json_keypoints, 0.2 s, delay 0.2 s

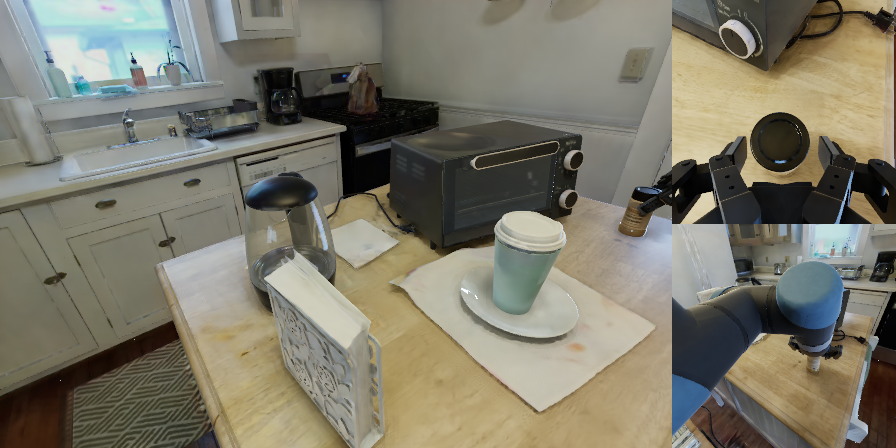R 400 -424 78, 57 10 -82, 18 -98 0, 64. Camera 310 470 400, 71 -53 -47, -63 -78 -6
{"arm": {"points": [332.2, -435.8, 175.9, 392.8, -382.4, 77.7, 407.8, -465.4, 78.0]}}

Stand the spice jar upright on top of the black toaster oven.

{"arm": {"points": [339.9, -431.9, 162.4, 404.0, -398.0, 64.2, 411.8, -441.7, 64.3]}}
